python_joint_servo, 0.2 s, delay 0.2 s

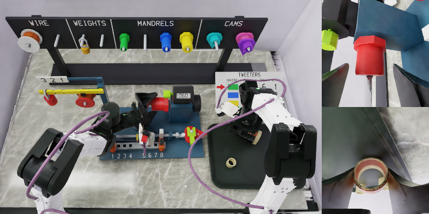R joints -3 113 77 -58 6 -62, 327 -373 34, -7 -10 -99, 86 -50 -1, 60. L joints -27 114 49 56 42 78, 406 -4 126, 33 -94 -12, -33 0 -94, 86. Camera -24 5 951, 46 -3 -89, -2 -100 3
right.servo_j([-0.049, 1.978, 1.350, -1.009, 0.111, -1.086])
right.gripper.move(0.060)
left.servo_j([-0.475, 1.989, 0.850, 0.977, 0.738, 1.358])
left.gripper.move(0.086)

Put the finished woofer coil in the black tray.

right.gripper.move(0.018)
left.servo_j([-0.482, 1.997, 0.857, 0.977, 0.729, 1.350])
